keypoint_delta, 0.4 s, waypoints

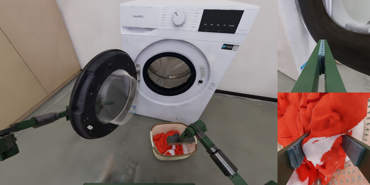R 257 817 369, -2 97 22, 100 0 7, 58. L -190 579 551, 99 0 12, 12 0 -99, 0. Base. Camera 893, 0 66 75, 100 0 0

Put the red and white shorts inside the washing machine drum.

R500501499547501500452501494 L500500500501500496500500505 B500500500
